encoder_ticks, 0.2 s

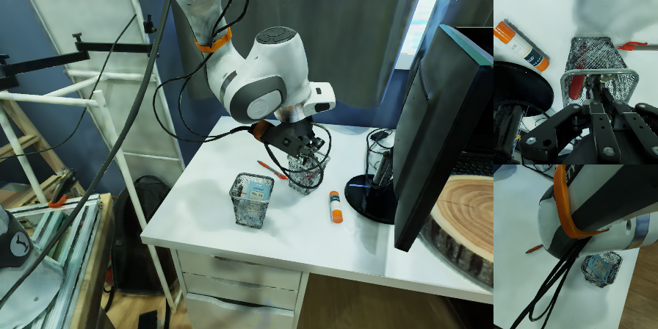R joints 7 30 11 -127 8 182 -18, 622 205 133, 39 21 -89, -45 89 1, 9. Camera 308 -313 500, 23 79 -57, 96 -28 0
2128,2392,2176,608,2135,4122,1849,9

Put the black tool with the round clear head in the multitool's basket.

2128,2415,2178,622,2126,4151,1851,24
